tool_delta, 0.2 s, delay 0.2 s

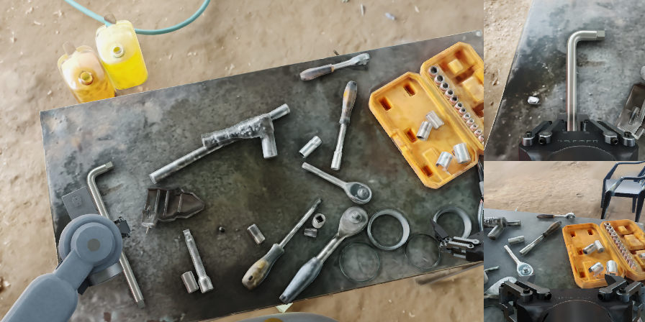R 389 1076 233, -30 60 74, 93 0 37, 103. L -264 1204 211, -11 97 23, 90 0 43, 16. Camera 1219, 0 96 29, 100 0 0

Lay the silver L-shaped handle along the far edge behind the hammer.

L510500465500500500484
